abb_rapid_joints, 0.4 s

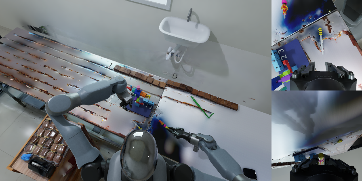R joints -143 13 80 117 -108 -1 37, 352 -213 59, 47 80 -37, -76 58 29, 14. L joints 111 56 -83 -99 -38 -1 68, 441 81 145, -3 -19 -98, -65 75 -13, 29. Camera -125 12 1229, 56 2 -83, 7 -100 2
T_ROB_R: MoveAbsJ [-143.5,13.1,80.4,117.4,-108.3,-1.3,37.2], vmax, fine, tool0;
T_ROB_R: g_MoveTo 13.7;
T_ROB_L: MoveAbsJ [110.6,55.8,-83.4,-98.6,-37.8,-1.2,67.6], vmax, fine, tool0;
T_ROB_L: g_MoveTo 28.6;

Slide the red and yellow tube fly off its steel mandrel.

T_ROB_R: MoveAbsJ [-143.4,5.7,77.9,118.8,-96.9,0.6,34.5], vmax, fine, tool0;
T_ROB_R: g_MoveTo 0.1;
T_ROB_L: MoveAbsJ [110.6,56.4,-83.6,-99.1,-38.0,-0.6,67.3], vmax, fine, tool0;
